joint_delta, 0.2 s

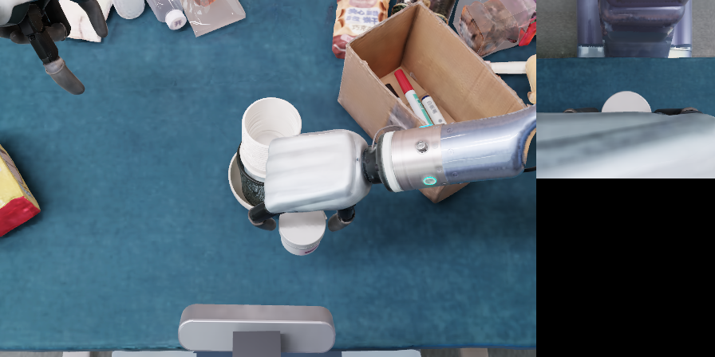R joints 69 -52 2 -111 -125 37 16, 242 -40 202, -28 -1 -96, -4 100 0, 60, tips -16 89 126, -31 140 145, -34 76 91, -46 75 79, -60 76 58. L joints -75 -25 1 -114 41 10 -21, 403 212 283, -23 -63 -74, 97 -7 -24, 86, tips 6 77 133, 18 154 138, 25 79 87, 42 76 78, 55 79 64. Camera -7 -5 859, 42 1 -91, 4 -100 1

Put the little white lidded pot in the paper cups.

R598571476535465536642455 L500500500500500500500506t500501500i500499500
